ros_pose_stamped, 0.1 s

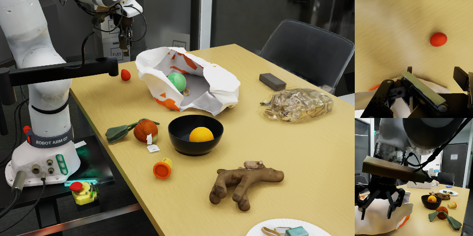R 345 365 159, 12 14 -98, 42 89 18, 72. Camera -56 -1102 695, 34 81 -49, 92 -38 0
pose: {position: {x: 0.3449, y: 0.3651, z: 0.1593}, orientation: {x: 0.219, y: 0.971, z: 0.084, w: 0.043}}
gripper: {position: 0.0718}

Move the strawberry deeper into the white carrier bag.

pose: {position: {x: 0.3448, y: 0.4125, z: 0.1073}, orientation: {x: -0.043, y: 0.999, z: 0.026, w: 0.019}}
gripper: {position: 0.0723}
